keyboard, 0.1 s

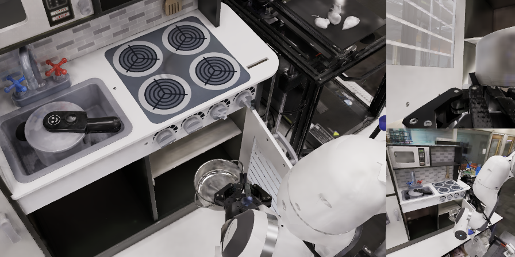R 117 987 566, 9 36 93, -100 4 8, 5. Camera 1344, 0 81 59, 100 0 0

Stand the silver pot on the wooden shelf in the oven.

> a4 f2 w12 x5
